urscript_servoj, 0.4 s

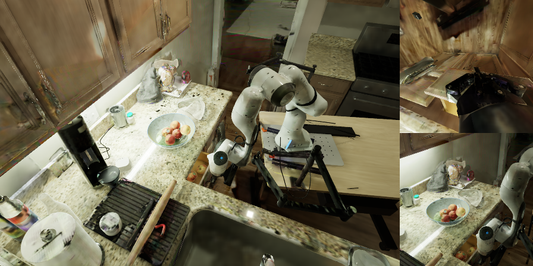R joints 38 43 -6 -123 -33 155 83, 427 225 -132, 3 -33 -94, 33 90 -30, 0. Camera 439 1014 1027, 8 -71 -70, -99 -11 0
servoj([0.6696, 0.7510, -0.1089, -2.1476, -0.5693, 2.6986, 1.4517])
rq_move(254)

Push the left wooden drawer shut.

servoj([0.8335, 0.8763, -0.3196, -2.0072, -0.7065, 2.7176, 1.6524])
